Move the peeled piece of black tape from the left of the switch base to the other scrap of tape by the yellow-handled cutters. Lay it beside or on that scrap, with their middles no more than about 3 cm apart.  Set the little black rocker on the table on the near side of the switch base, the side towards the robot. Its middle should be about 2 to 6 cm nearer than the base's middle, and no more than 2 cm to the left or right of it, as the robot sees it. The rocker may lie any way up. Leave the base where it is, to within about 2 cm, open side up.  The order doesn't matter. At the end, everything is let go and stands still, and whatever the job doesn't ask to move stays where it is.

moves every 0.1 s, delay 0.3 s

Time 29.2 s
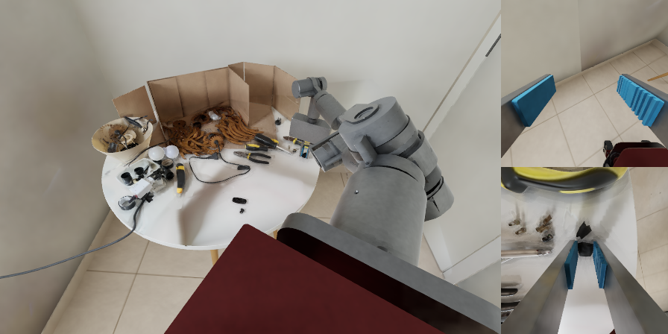C546 R555668428500600501588501452018e563598365 L346681217437566541553498585074e447630147 E442546

hold
hold
R500500500499500500514
R500500500499500500510
hold
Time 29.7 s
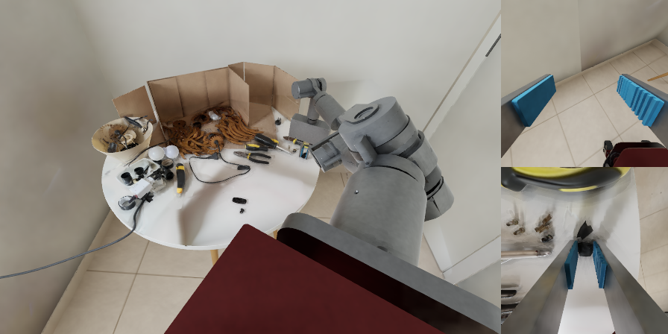C546 R554669428500600501588501452018e563598365 L346681217437566541553498585074e447630147 E442546

hold
hold
hold
hold
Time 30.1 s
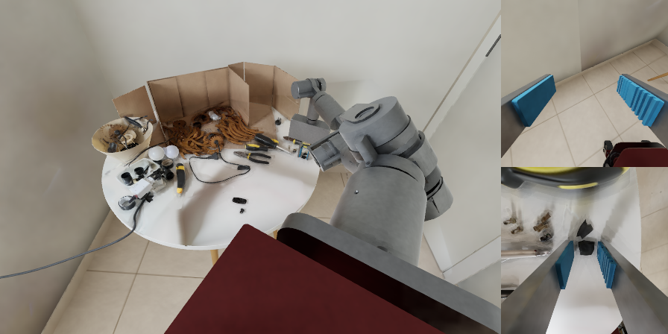C546 R554669428500600500588500452028e563598365 L346681217437566541553498585074e447630147 E442546

R500494500
R500487500
R499474495
R499463490
R497464480
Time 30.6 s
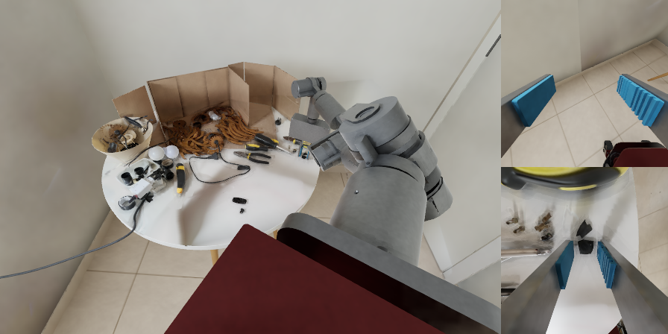C546 R554667428500600500588500453028e563597365 L346681217437566541553498585074e447630147 E442546

R495468472
R496478478
R497487485
R498495492
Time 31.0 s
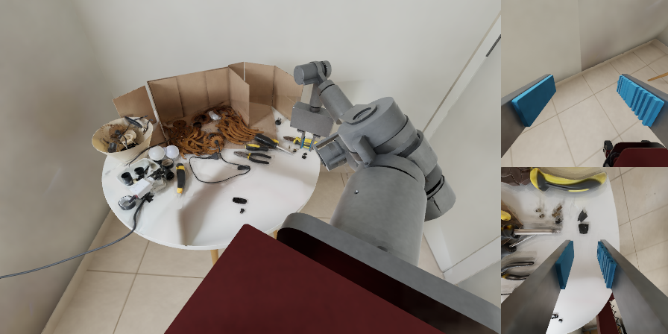C546 R553652422500600501588500453028e567597364 L346681217437566541553498585074e447630147 E442546

R500499498
hold
hold
hold
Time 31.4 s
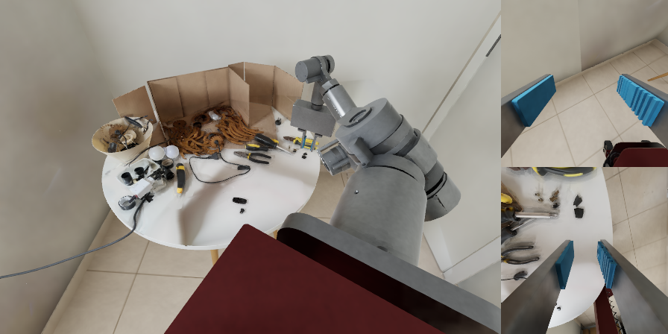C546 R552647416500600500588500453028e569599362 L346681217437566541553498585074e447630147 E442546

hold
hold
hold
hold
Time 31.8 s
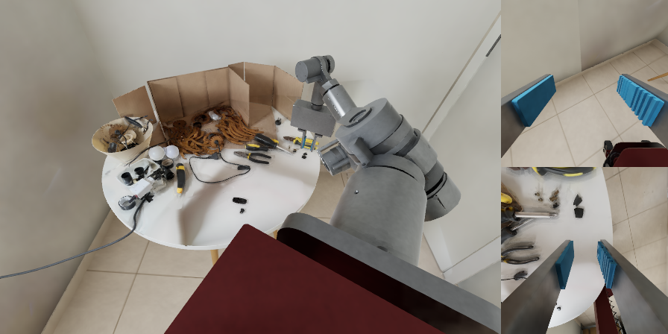C546 R552647416500600500588500453028e569599362 L346681217437566541553498585074e447630147 E442546

hold
hold
hold
hold
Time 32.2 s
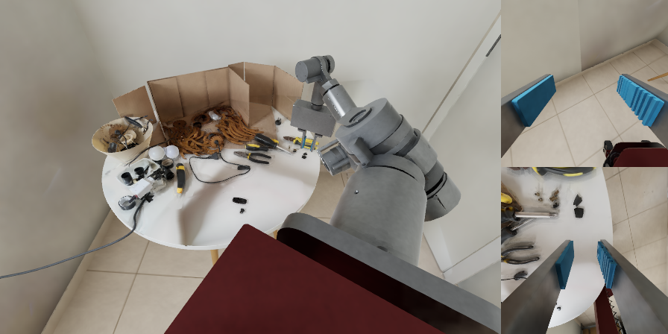C546 R552647416500600500588500453028e569599362 L346681217437566541553498585074e447630147 E442546

hold
hold
hold
hold
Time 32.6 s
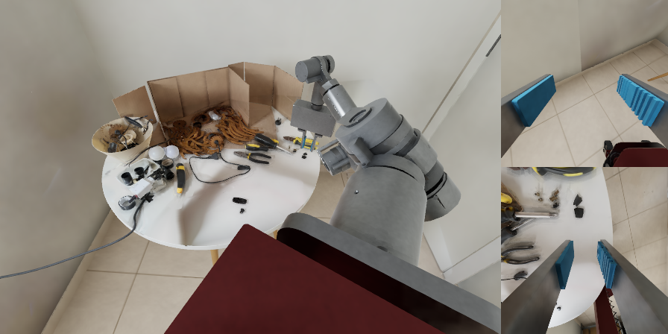C546 R552647416500600500588500453028e569599362 L346681217437566541553498585074e447630147 E442546

done
